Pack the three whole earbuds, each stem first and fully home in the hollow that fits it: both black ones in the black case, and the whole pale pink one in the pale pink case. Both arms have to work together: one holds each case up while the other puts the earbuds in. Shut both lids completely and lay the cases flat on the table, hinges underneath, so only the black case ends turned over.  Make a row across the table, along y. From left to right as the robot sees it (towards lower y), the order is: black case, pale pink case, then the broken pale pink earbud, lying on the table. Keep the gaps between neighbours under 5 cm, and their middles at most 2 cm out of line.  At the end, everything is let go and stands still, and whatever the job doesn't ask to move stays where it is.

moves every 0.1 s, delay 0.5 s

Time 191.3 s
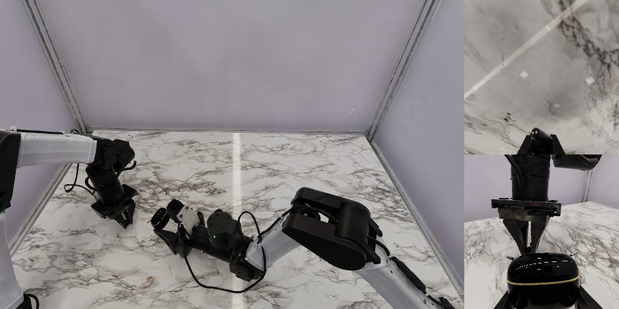C541 R458655354410507542542497591052 L432668361516598487562500579017

L499510497
L499509496497500501500
L499508497
L499505498
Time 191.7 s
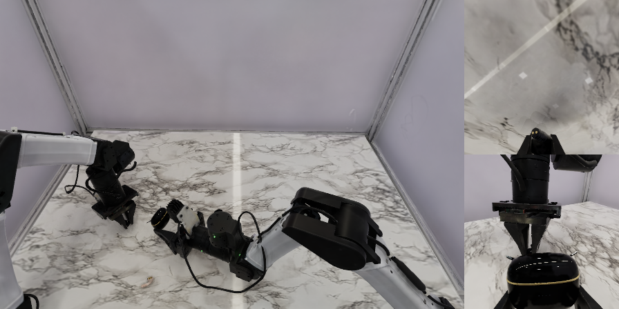C541 R458655354410507542542497591052 L432669362517598488562499579017

hold
hold
hold
hold
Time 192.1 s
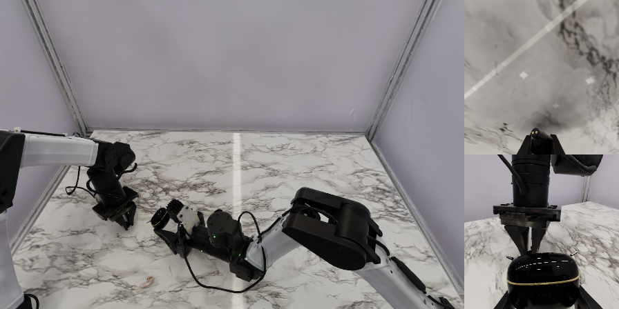C541 R458655354410507542542497591052 L432671361516598486562501579017

R501496500500495501490 L500499500500500500514
R501492499500491502490 L500499500500500500512
R502487498500479506490 L500499500500500500509
R505482500500469509490
R507479501500465511490 L500497500
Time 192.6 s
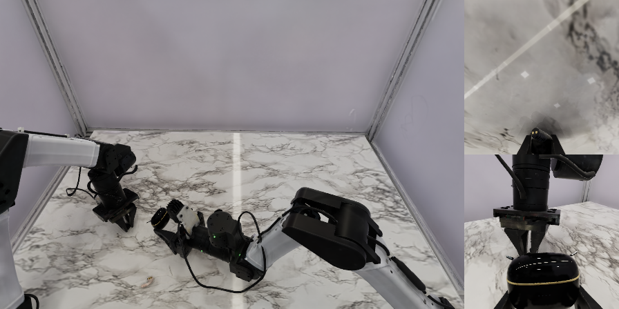C541 R458655354410507542542497591052 L432672361516598485562502579017

R506482499499463511490 L500494500
R504493490499467508490 L500486500500501500500
R502507483498470503490 L501478500501502500500
R502517482497479499490 L506463499504508498500
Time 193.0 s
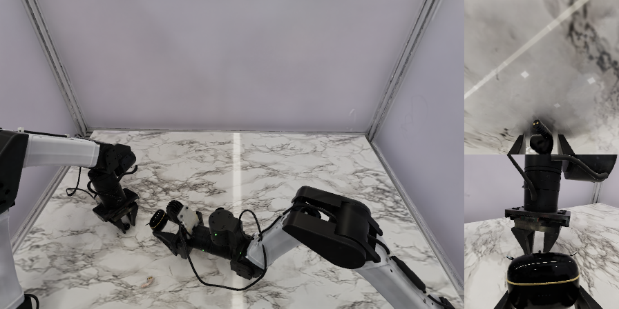C541 R458653353404504529529499596052 L432672361516598485562502579029

R502517488497487498490 L512449499508513496500
R502516495497494497490 L521432497514524492508
R502516500497497497490 L530422492518534489508
R502517503497499497490 L537418487521542487510
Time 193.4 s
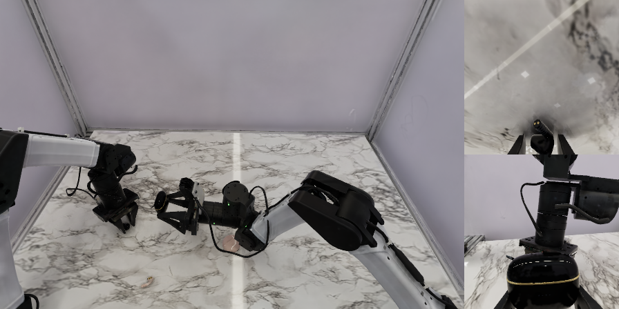C541 R459643356401490501501499600052 L432671360515597484562503578029

R501517504497500497490 L541418483522546486505
R501516505497501497490 L541429481520543487500
R501513505498501497490 L541441481517540489500
R501506503 L536462482513531491500
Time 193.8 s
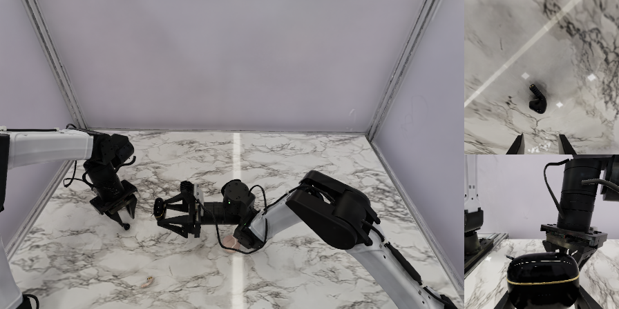C541 R459643352401489489489499599052 L435658361518598491572493569036

R500501502 L532478484509523493500
L525489488506514495500
L520493493505509495500
L514493497505506495500
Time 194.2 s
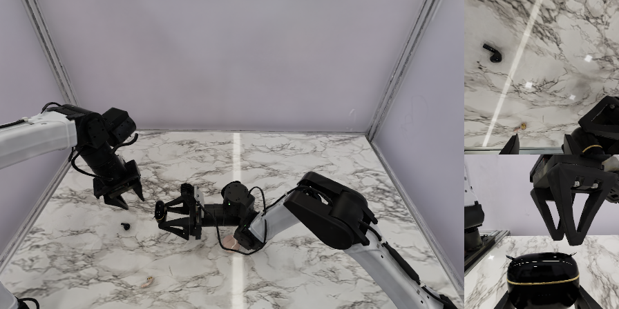C541 R459646352401491489489501599052 L447637357527596502590473534041

L510493500505504495500
R500498499 L508492500504504495500
R500497500 L508491500504504495500
R500497499 L508490500504504495500
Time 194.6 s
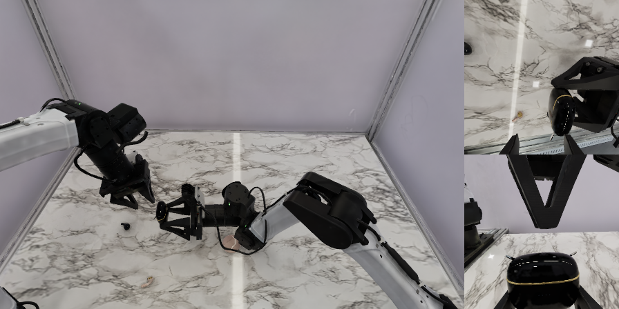C541 R460647353401492490489502599052 L454635353530596501594471518041

R500497499 L508490500504504496500
R500497500 L507491500504503496500
R500497499 L506493500503503497500
R500497500 L504496500502502498500
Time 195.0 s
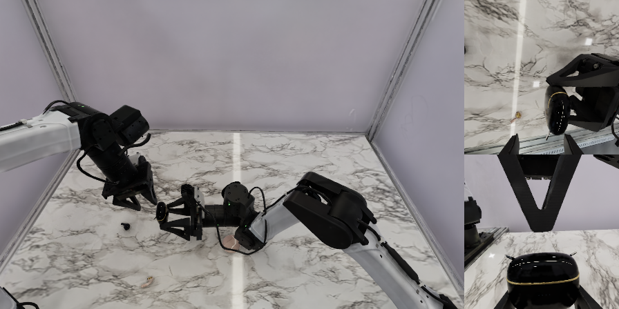C541 R460648353401492490489503599052 L454636353530595501594470517041

R500497499
R500497500
R500497500
R500498500
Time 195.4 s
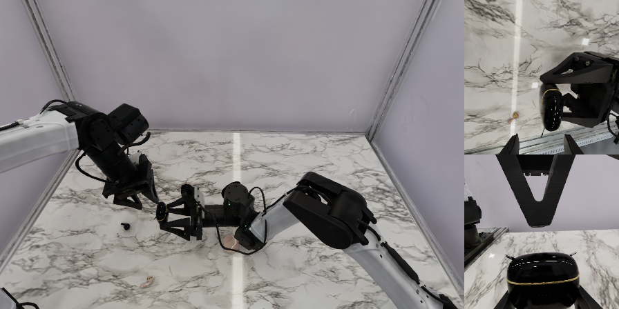C541 R460648353401492490489503599052 L456634353533594503593467514041

R500497500
R500497500 L500503500
R500498500 L500505501
R500498500 L501508501499501501500
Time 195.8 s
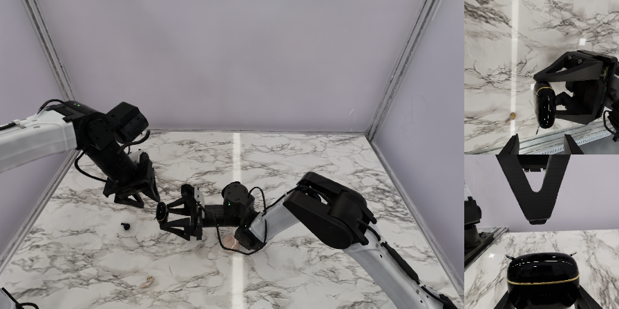C541 R460648353401492490489502599052 L457633353534594504593466512041

R500498500 L501512501
R500498500 L503516501
R500498500 L504521501498501502500
R500498500 L505521502
R500498500 L505520503
R500498500 L504517503
R500498500 L502514502
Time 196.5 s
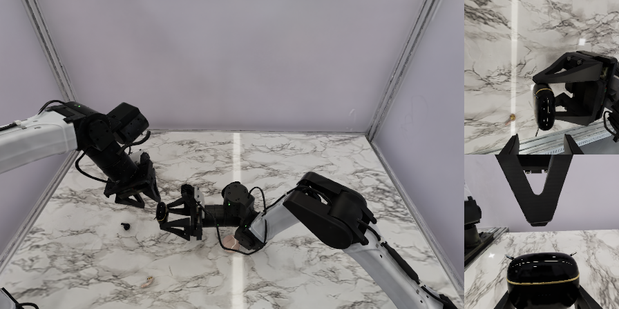C541 R460648353401492490489502599052 L457634353534594504593465512041

L501511502
L500510502
L499509502498499502495
L499509501498499502495
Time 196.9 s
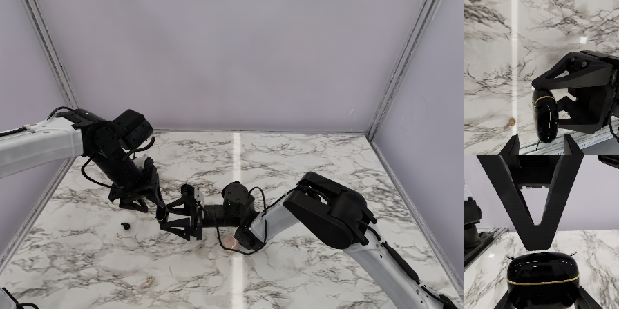C541 R460648353401492490489502599052 L458638353534594503593466510041

L499508501498499502494
L498505500498499501494
L499502500499499501495
L499500500500499500494
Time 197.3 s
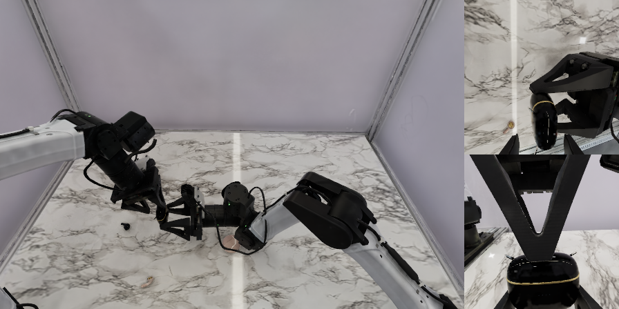C541 R460648353401492490489502599052 L459639353535594503593465510040

L498500500500499501494
L498500500500499501494
L497501500499499501494
L496501499499499501494
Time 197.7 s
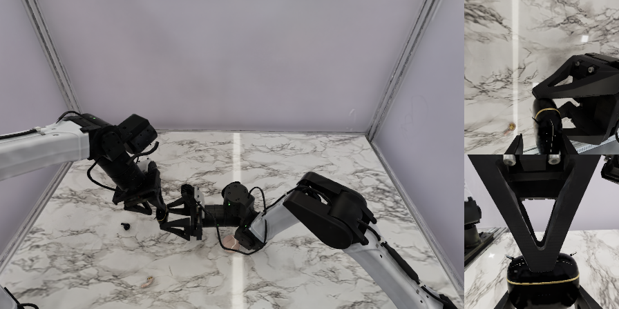C541 R460648353401492490489502599052 L459641353534594502594466510032

L496501499499499501494
L495501499499499502494
L495502499499499502494
L496502498499499502495
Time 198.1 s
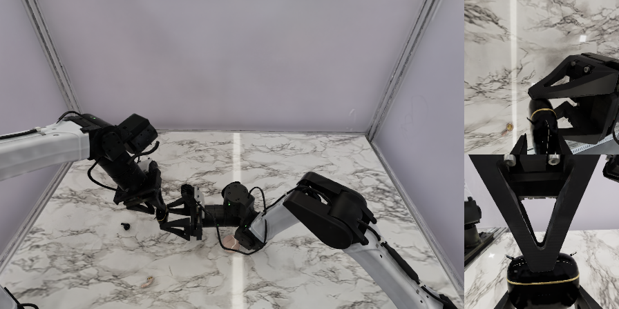C541 R460648353401492490489502599052 L460641353535594502593465510025

L497501499500500502507
L497501499
L497501499
L497501500
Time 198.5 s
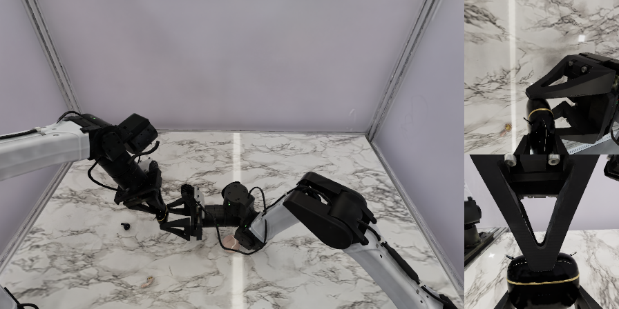C541 R459648353401492490489502599052 L460640353536593502593464510021

L497501499
L497501499
L497501499
L497501499
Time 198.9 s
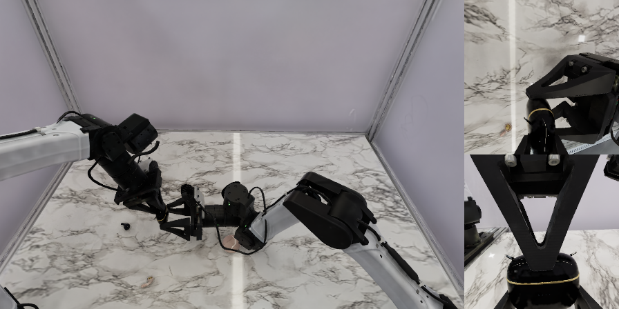C541 R459648353401492490489502599052 L460641353535594502593465510021

L497501500
L497501500
L497501499
L497501499
L497501499
L497501500
L497501499500500498500
L497500499500500496500
L498500499501500490500
R500498500 L498498500501500485500
R501497501 L499497501502501476500
R502496503 L499495502504501469500
R502495504 L499494503504501464500
R502495504 L500493503505502462500
R503495505 L500493504505502462500
R503495505 L500493504506502462500
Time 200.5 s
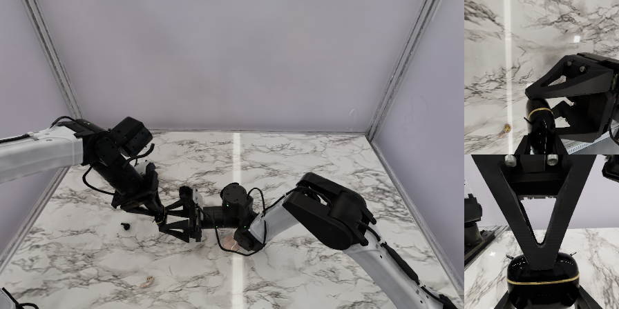C541 R459649352401494489489503599052 L459641352543590503589456510021

R503495505 L500492504506502463500
R503494505501501503490 L500491504506502465500
R503493505501501503490 L501490504507502465500
R503492505502501504490 L500488505507502464500
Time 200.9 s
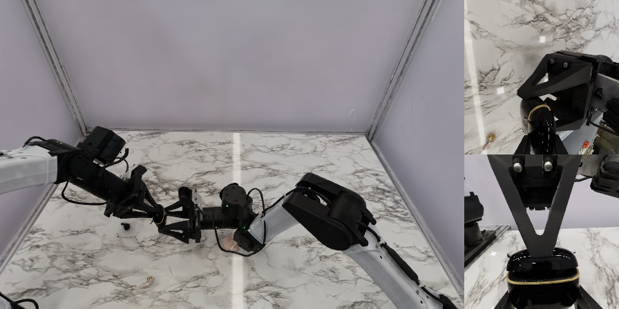C541 R459649351401494488488503599052 L458641352570571507570429509021

R503492506502501504490 L501488505507503468500
R503492505502502504490 L501487505507503472500
R502492504502502504490 L501487503506503481500
R501492501502501504490 L500487501505503487500
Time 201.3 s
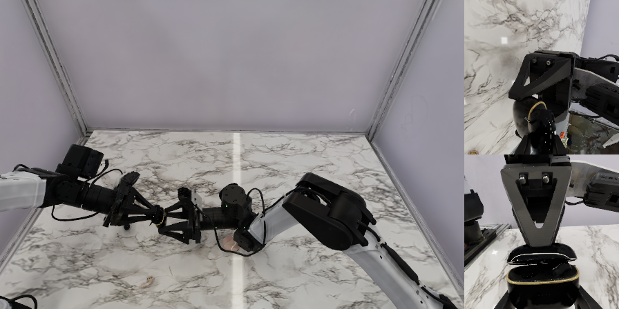C541 R459650351401495488488504599052 L457642351589545510545411507021

R500492500502501504490 L500488500504504491500
R499495500 L499492498503504494500
R498500499 L498497497501503496500
R498502497 L497499496500503497500
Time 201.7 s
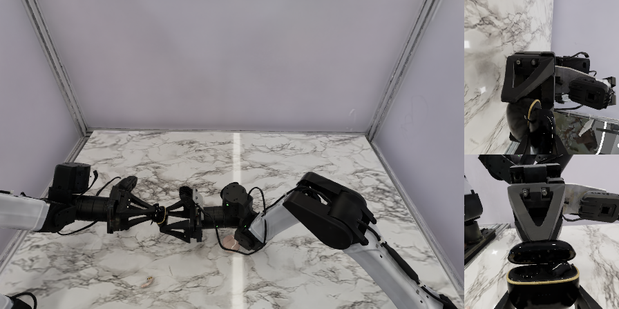C541 R459650352401495489488505599052 L457642353597521512521402505021

R497503497 L497500496500503498522
R498504497 L497501496500503498522
R497505497 L498500496500503498516
R497510496498498496490 L502497495502504498500
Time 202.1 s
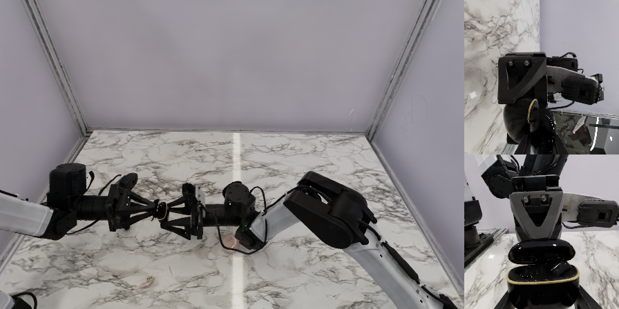C541 R460647353401491490490502599052 L458639353598516512516401501021

R496509494498498496490 L504496495502505498500
R496509495498498496490 L504496495502504498500
R497509495498498496490 L503496496502503498500
R498508497498499496490 L502495497502503498500
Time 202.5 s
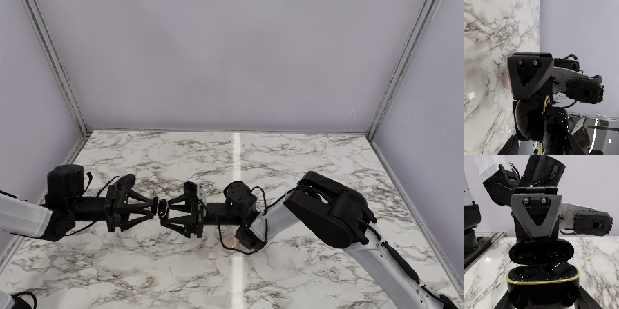C541 R460645354401488491491500600052 L456640354598516514516401504043

R498508498498499496490 L502495497502503499500
R498507498498499497490 L502494497502503499500
R498507499498499497490 L502494498502502499500
R498507498498499497490 L502494499502502499500
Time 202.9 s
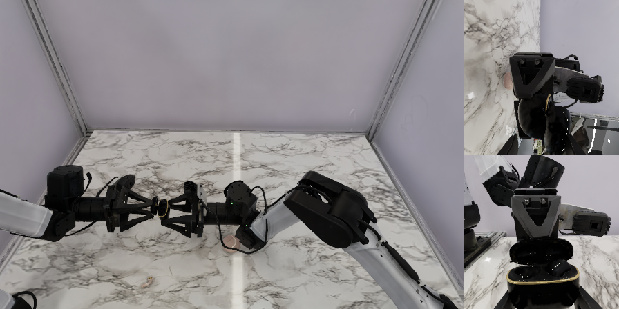C541 R460645354401489491491500600052 L456640354598516513515401503043

R499507498498500497490 L502495500
R500506498 L502495500
R500506499 L501495501
R501504500 L500496502
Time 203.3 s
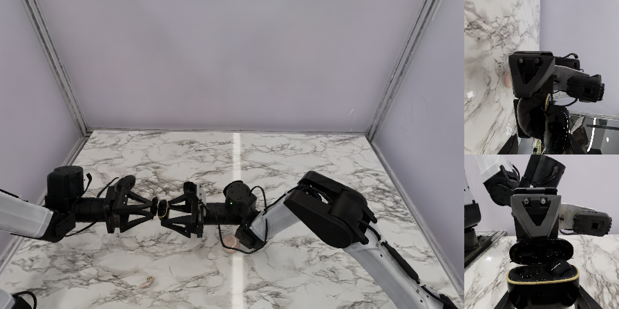C541 R460646354401490490490501600052 L456640353598515512515401504043

R502504500 L500496503
R502503500 L500496503
R502503500 L500496503
R502503500 L500496503
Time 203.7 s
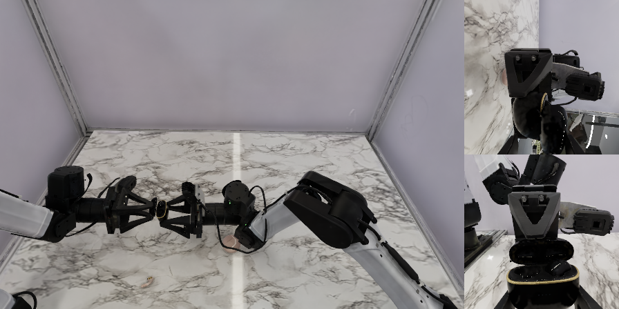C541 R459646354401491490490502599052 L456640352598515511514401504043

R502504500 L500497503
R501503500 L500498502
hold
hold
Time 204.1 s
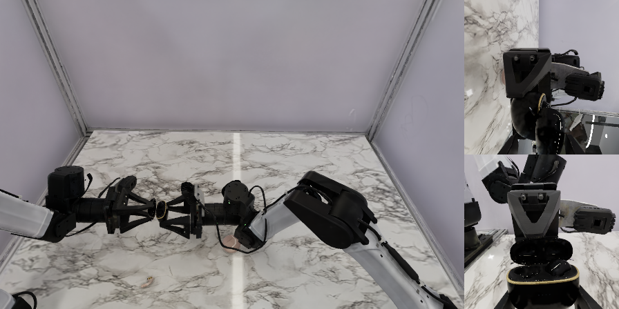C541 R459646354401491490490502599052 L457640352598515511514401503043

hold
R499502501501505499490 L497500500
R499505501501509498490 L494500500
R497510502501521495490 L486501499
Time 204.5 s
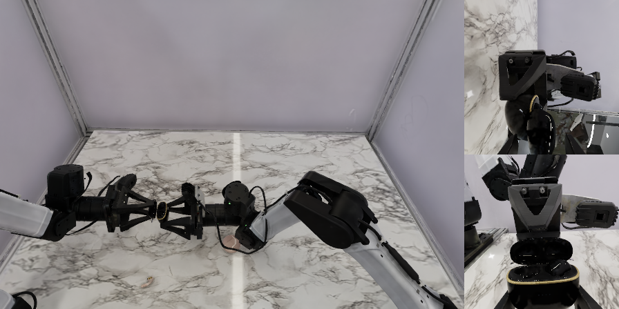C541 R460647353401492490490503599052 L457639353598514511514401502043

R494513502501530493490 L479501498
R493515503501536491490 L469503497499499502500
R494515507502538491490 L465504495498499503500
R498513513502534492490 L466511494492496511500
R502512518501530493490 L469520492485493518500
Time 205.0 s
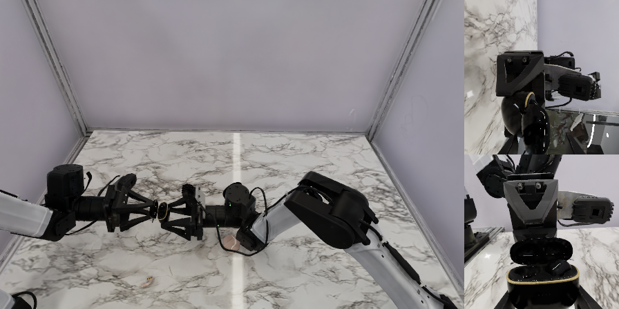C541 R460649354400494497497503600052 L456639353598514511514401502043

R505509519501521496490 L476533493474485533495
R505504516501513498490 L478545496466477546495
R504501512501507499490 L480551500462472554494
R502500507500504500490 L479554502460469557494
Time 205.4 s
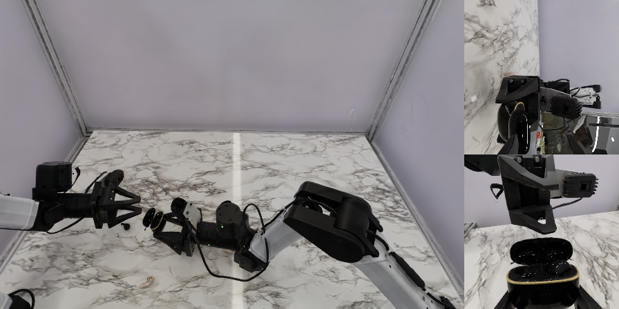C541 R457653349403503526526500597052 L446637356597517516517402499043

R501500504 L474556504459466559495
R501499503 L468558505459462560500
R500498502 L464555503463463557500
L462548499467466554500
